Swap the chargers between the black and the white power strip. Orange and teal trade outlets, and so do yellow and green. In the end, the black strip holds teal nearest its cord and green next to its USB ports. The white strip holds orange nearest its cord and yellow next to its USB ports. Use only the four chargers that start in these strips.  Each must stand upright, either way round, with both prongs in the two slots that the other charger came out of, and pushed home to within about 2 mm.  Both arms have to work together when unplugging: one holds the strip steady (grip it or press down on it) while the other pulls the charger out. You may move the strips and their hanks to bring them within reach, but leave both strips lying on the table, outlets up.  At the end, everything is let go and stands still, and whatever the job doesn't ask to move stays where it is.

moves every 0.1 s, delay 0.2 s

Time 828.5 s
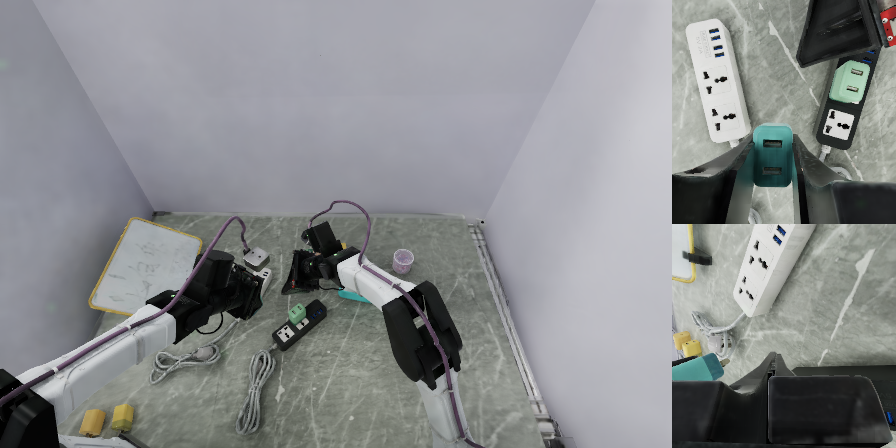C548 R470691367428565525569569520000 L456683353543569558581499441027

R598459490506513501500 L529508492500514501490
R595460486504511501500 L522506504505509498490
R574470483503507501500 L515507511508506496490
R554480480501503501500 L511510512509504496490
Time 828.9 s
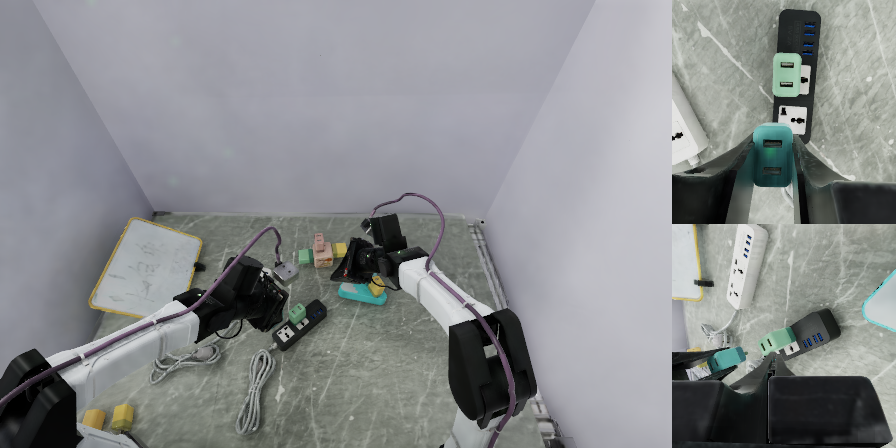C548 R507674368436561546572569507000 L469688346550574544568497427027

R526493480 L508512508507503497490
R508501481498495500500 L506509506506503498490
R501503483498495500500 L504502503504503499490
R500502486499495501500 L502500500502503500490
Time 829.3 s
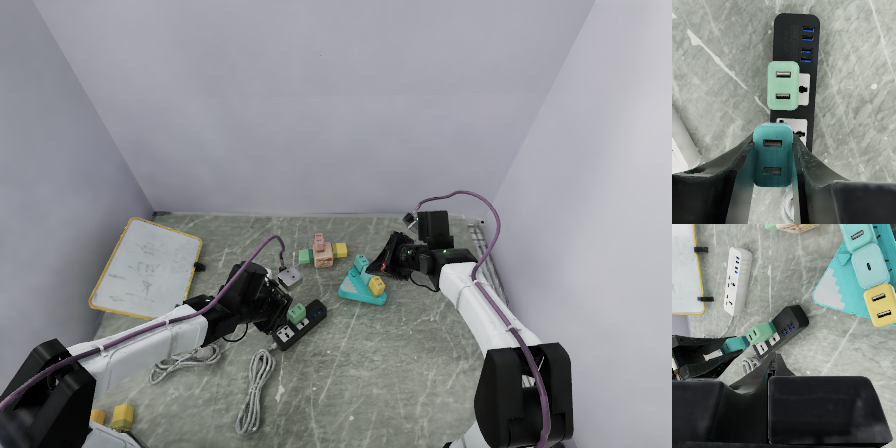C548 R520668367440560552572569503000 L470693348552572546568498426027

R499500488500496501500 L501498499
R500500489501496501500 L501498499
R499500490501496501500 L501498499
R500499490501496501500 L501498499
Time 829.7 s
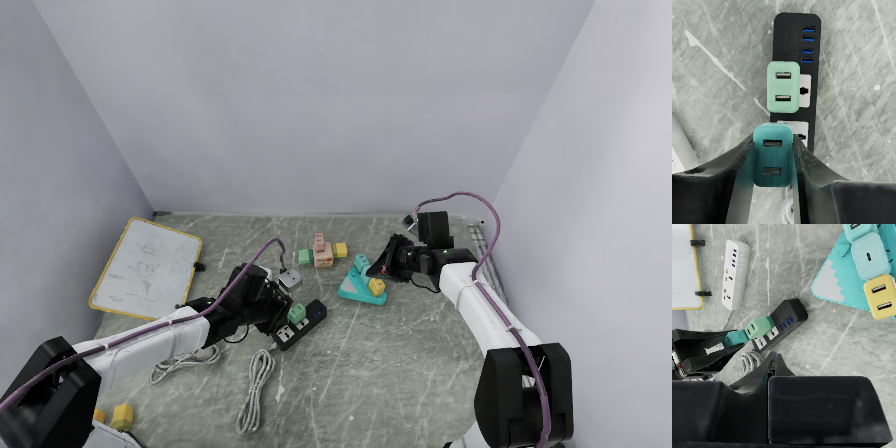C548 R520669366439562550572569503000 L470694348552572546567498426027

R500499490501496501500 L501498499
R500499490501496501500 L501498499
R500499490501496501500 L501498499
R500499490501496501500
R499499491501497501500
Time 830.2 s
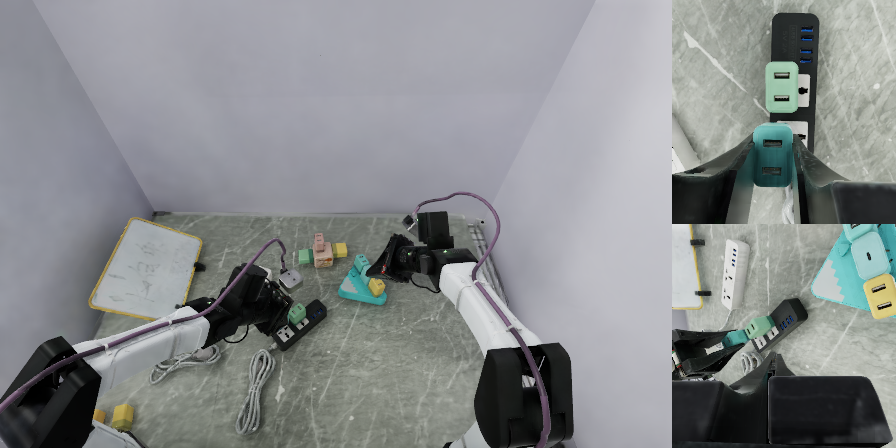C548 R520669366439562550572569503000 L470694348553572546566499425027

R499499491501497501500
R500499492
R500498493
R500497493 L500498500
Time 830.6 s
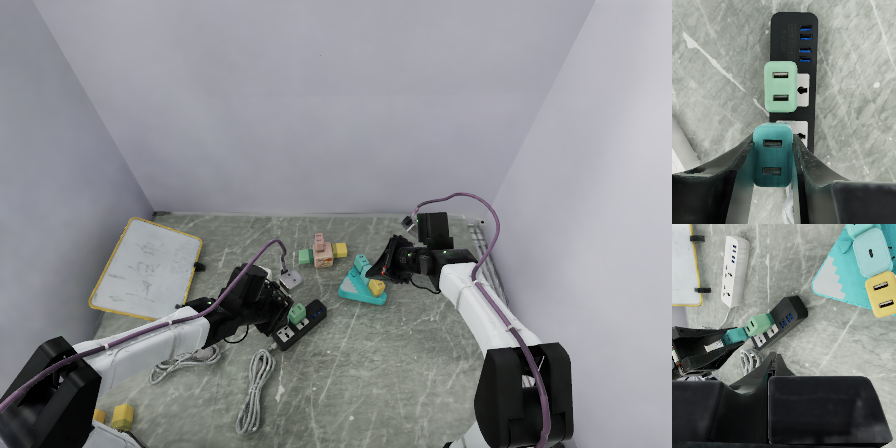C548 R520670365438562549572569503000 L470695348553572545566499425027

R500497493 L500498500
R500497493 L500498501
R500497493 L500497501
R500497493 L500497501
R500497493 L500497501
R500497494 L500497501
R500498496 L500497501
R500499498 L500497501
L500497501
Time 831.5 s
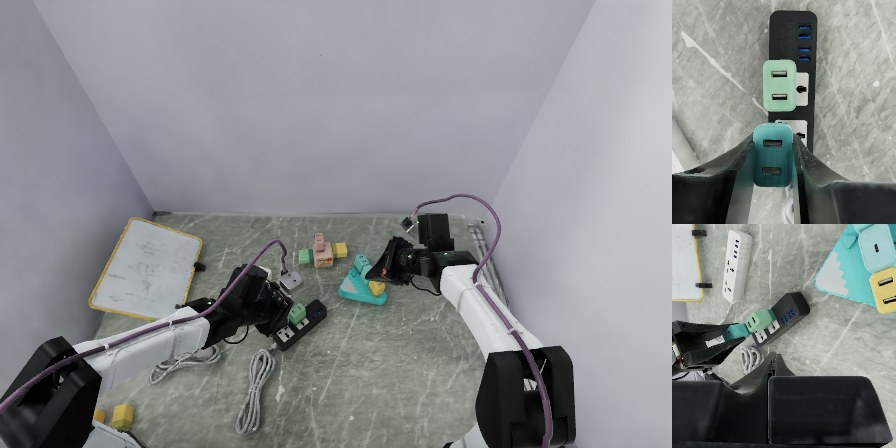C548 R520669363437561548571570506000 L470695348553572545566499424027

L500497501
L500497501
L500497501
L501498501
L501498500502500499490
L501500499503500498490
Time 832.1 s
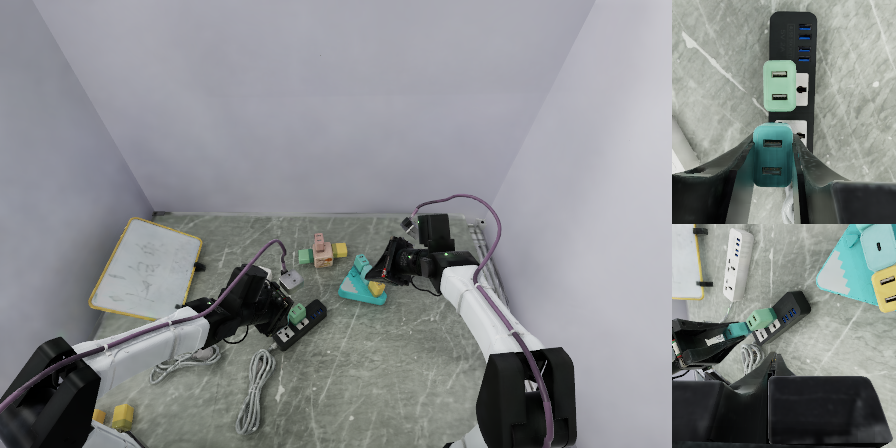C548 R520669363437561548571570506000 L470694348553571545566499424027

L502501499504500497490
L503501500503500497490
L504500502503500497490
L504498503503500497490
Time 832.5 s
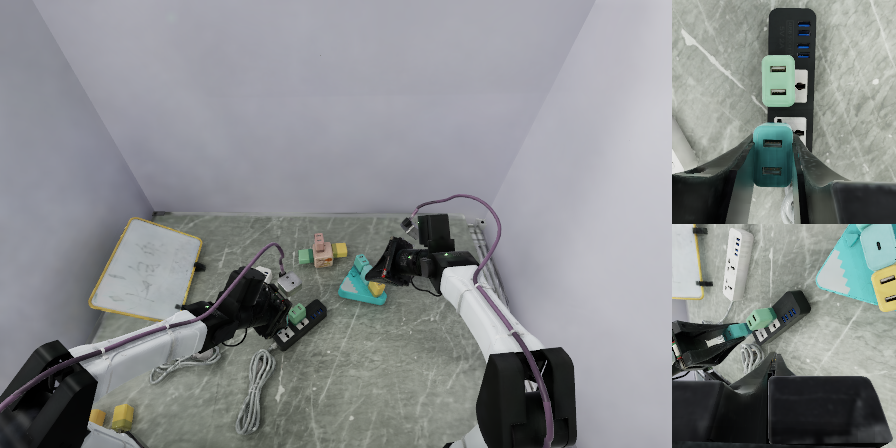C548 R520669363437561548571570506000 L470695346554570546565500424027

L503499503
L503499502
L503498502
L502498502
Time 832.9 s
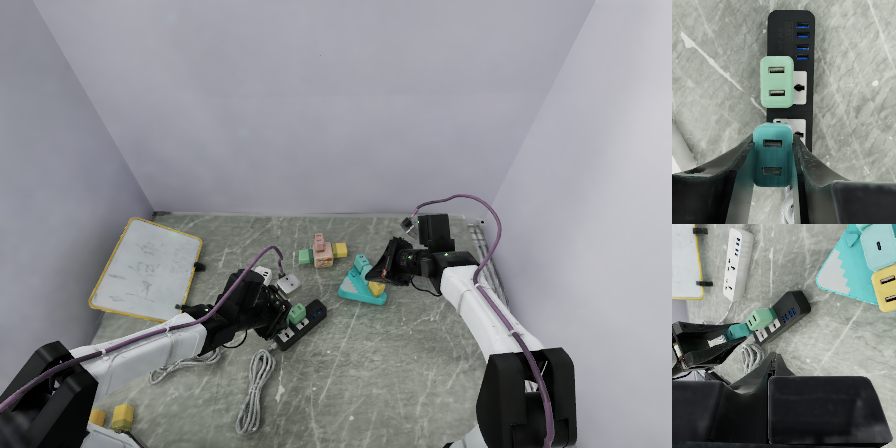C548 R520669363437561548571570506000 L470695347555569547565500424027

L502499501
L502499501
L502499501
L502499501
L502499501
L502500501
L502499501
hold
